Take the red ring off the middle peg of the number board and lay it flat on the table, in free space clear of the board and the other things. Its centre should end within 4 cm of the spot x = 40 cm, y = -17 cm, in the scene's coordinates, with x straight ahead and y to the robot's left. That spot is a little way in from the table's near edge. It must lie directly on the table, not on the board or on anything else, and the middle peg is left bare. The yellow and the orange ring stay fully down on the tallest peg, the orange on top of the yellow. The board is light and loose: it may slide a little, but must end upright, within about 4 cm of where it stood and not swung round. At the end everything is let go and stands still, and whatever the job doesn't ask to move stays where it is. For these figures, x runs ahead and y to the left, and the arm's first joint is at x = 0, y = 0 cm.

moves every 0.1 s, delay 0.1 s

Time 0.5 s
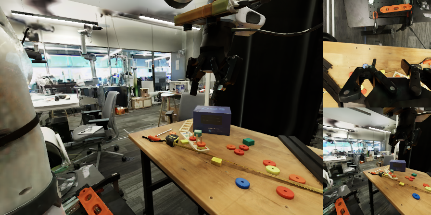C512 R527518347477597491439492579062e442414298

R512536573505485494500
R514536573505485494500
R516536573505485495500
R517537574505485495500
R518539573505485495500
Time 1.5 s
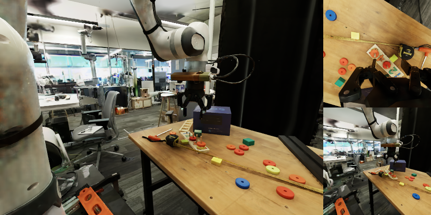C512 R532547397495600497413497550062e463421324

R514524532503489495500
R512517524502493496500
R511509516501496497500
R510503511501497498500
R508499507
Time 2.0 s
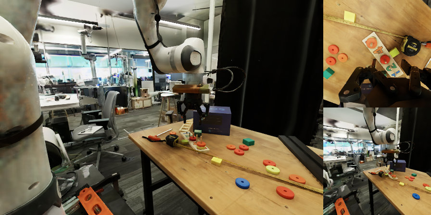C512 R534556406499600499409500541062e469426332

R507498506
R507498505
R506498505
R505499504
R504500502
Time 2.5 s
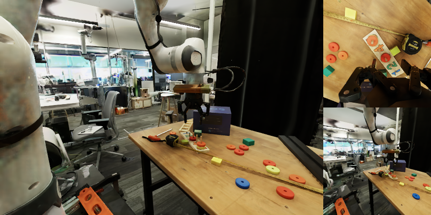C512 R535556408500600499408500540062e469426332

R502501501
hold
hold
hold
hold
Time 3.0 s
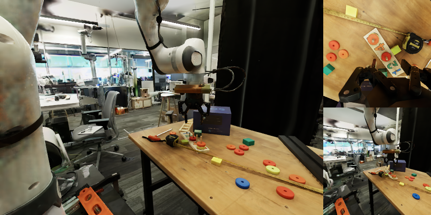C512 R536556408501600500408501539062e470426333

hold
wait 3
R501507508
R502515515
R502528518
R502536517
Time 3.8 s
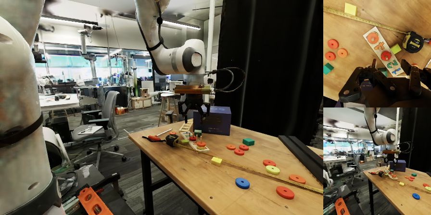C512 R536559411500600500408500539062e471428334

R502538514
R502527510
R502522507
R501517505
R500515504
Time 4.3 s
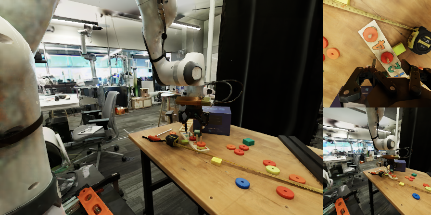C512 R536569413500600500407500538062e476433339

R500514503
R499513503
R499510503
R499509502
R499509502
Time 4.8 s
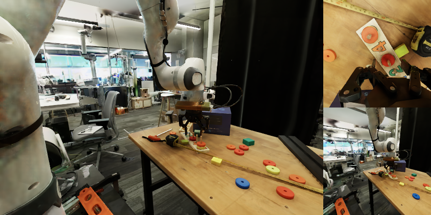C512 R536574413500600500407500538062e477435341

R498509501
R498509501
R498507501
R499504501
R499502501
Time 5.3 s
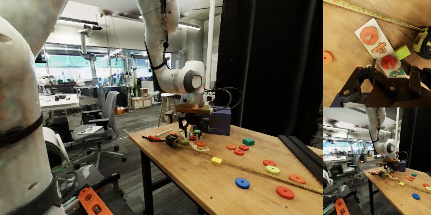C512 R536576413500600500407500538062e478437342

hold
hold
hold
hold
hold
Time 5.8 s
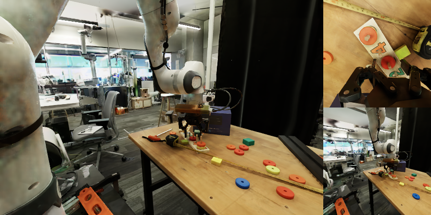C512 R536577414500600500408500539062e478437343

hold
hold
hold
hold
hold
